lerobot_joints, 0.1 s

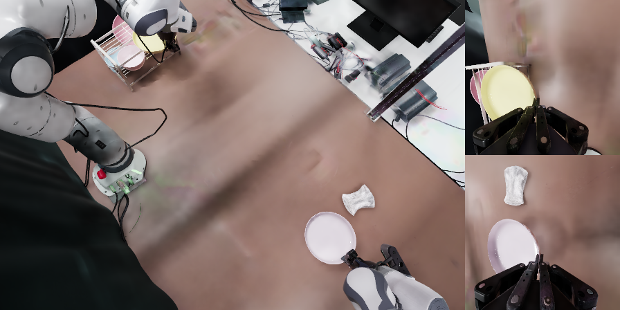R joints 10 2 16 -151 38 160 -1, 404 -305 86, 5 29 -96, -16 -94 -29, 4. L joints 13 -12 7 -143 25 132 3, 415 740 218, -3 29 -96, 0 -96 -29, 3. Camera 139 4 1053, 21 24 -95, 76 -64 0
{"right_j1.pos": 10.3, "right_j2.pos": 2.2, "right_j3.pos": 16.4, "right_j4.pos": -151.4, "right_j5.pos": 38.5, "right_j6.pos": 160.3, "right_j7.pos": -0.8, "right_grip.pos": 5, "left_j1.pos": 12.7, "left_j2.pos": -11.9, "left_j3.pos": 6.6, "left_j4.pos": -142.6, "left_j5.pos": 24.6, "left_j6.pos": 132.1, "left_j7.pos": 2.6, "left_grip.pos": 3}

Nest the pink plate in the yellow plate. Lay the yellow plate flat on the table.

{"right_j1.pos": 10.8, "right_j2.pos": 3.5, "right_j3.pos": 16.9, "right_j4.pos": -150.7, "right_j5.pos": 38.6, "right_j6.pos": 161.0, "right_j7.pos": 0.0, "right_grip.pos": 0, "left_j1.pos": 11.1, "left_j2.pos": -14.9, "left_j3.pos": 3.0, "left_j4.pos": -146.3, "left_j5.pos": 26.5, "left_j6.pos": 132.5, "left_j7.pos": -3.9, "left_grip.pos": 0}
